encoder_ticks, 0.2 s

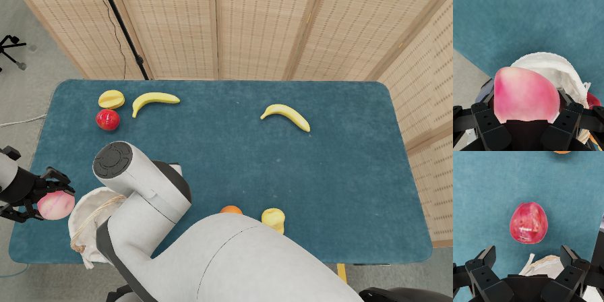R joints 34 17 20 -121 -9 136 90, 343 207 144, 0 -2 -100, -97 -25 1, 85. L joints 34 -17 5 -149 -4 116 -60, 279 454 209, -15 -24 -96, 83 -56 1, 73. Camera 238 12 851, 36 4 -93, 14 -99 1
2430,2243,2277,671,1946,3596,3073,85,2434,1854,2109,356,2002,3369,1369,73

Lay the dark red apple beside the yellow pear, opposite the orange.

2433,2255,2255,620,1947,3668,3170,85,2416,1862,2091,344,1958,3357,1307,33
